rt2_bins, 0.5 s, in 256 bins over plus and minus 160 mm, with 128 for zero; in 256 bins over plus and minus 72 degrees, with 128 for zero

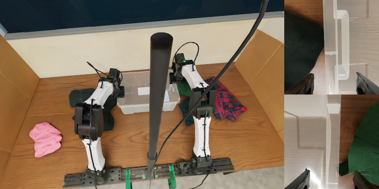R 523 -223 113, 31 6 -95, -3 -100 -8, 48. L 452 151 112, 33 -7 -94, -3 -100 7, 48. Camera -110 26 925, 56 -3 -82, -8 -100 -3

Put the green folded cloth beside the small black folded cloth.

0 118 127 145 127 130 128 121 111 131 154 129 131 128 122
